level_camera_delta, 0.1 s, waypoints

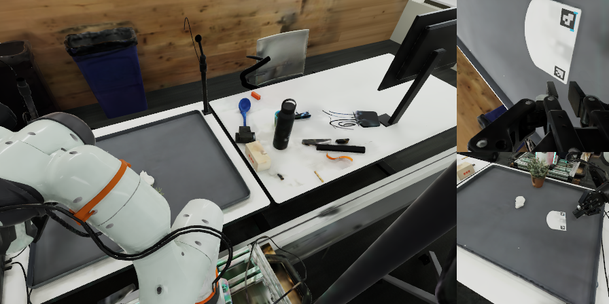R -617 814 510, 26 62 74, -52 74 -44, 20. Camera 879, 1 74 67, 100 -1 0

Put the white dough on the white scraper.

R508494496497501496500
